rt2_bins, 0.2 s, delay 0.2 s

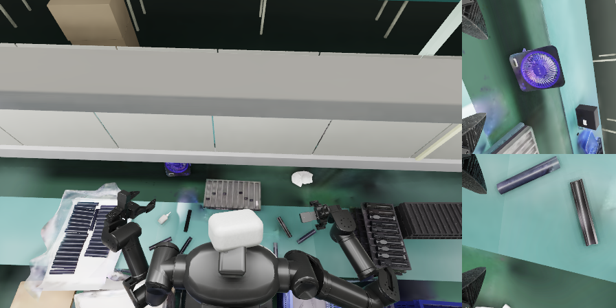R 341 -444 116, 24 1 -97, 95 21 24, 92. L 381 441 240, 76 -31 -57, -38 -93 -1, 92. Camera -83 7 1436, 52 1 -85, 3 -100 1

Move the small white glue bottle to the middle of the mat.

0 106 133 114 126 144 152 0 128 128 128 128 128 128 0
